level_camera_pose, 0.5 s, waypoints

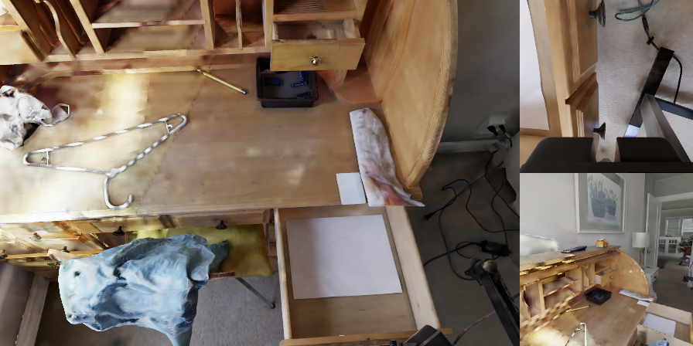R 161 758 -12, 1 99 10, 6 10 -99, 0. Camera 912, 0 87 49, 100 0 0
R540689247501599510506510401000

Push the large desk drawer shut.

R538700257499597525506525403000
